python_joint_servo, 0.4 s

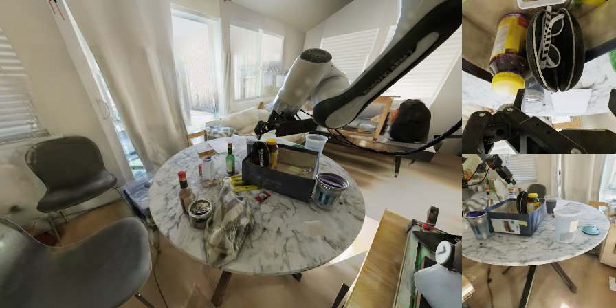R joints 14 -1 -23 -141 -57 171 65, 583 -48 222, 53 -21 -82, 35 94 -2, 88. Camera 192 455 454, 71 -54 -45, -61 -79 -3
arm.servo_j([0.252, -0.020, -0.398, -2.456, -1.003, 2.977, 1.139])
arm.gripper.move(0.088)

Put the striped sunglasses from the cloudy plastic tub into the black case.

arm.servo_j([0.266, -0.066, -0.389, -2.498, -0.957, 2.919, 1.097])
